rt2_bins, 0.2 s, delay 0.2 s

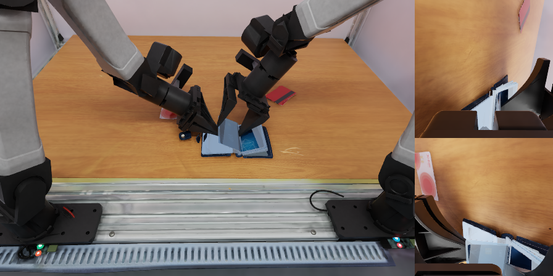R 216 -44 38, -2 52 -85, -4 -85 -52, 56. L 217 -12 21, 0 -84 -54, 2 -54 84, 0. Camera -196 31 425, 70 -3 -71, -3 -100 2

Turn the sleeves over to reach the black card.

0 126 120 138 129 127 129 60 128 128 128 128 128 128 255
